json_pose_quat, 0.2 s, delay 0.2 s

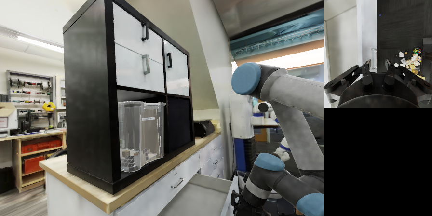R 456 -125 -179, 35 -18 -92, -93 4 -37, 47. Camera 398 527 281, 55 -83 4, -83 -55 -6
{"arm": {"position": [0.456, -0.125, -0.179], "rotation": [0.069, -0.665, 0.719, -0.191], "gripper": 0.047}}

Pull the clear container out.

{"arm": {"position": [0.455, -0.126, -0.171], "rotation": [0.071, -0.665, 0.718, -0.194]}}
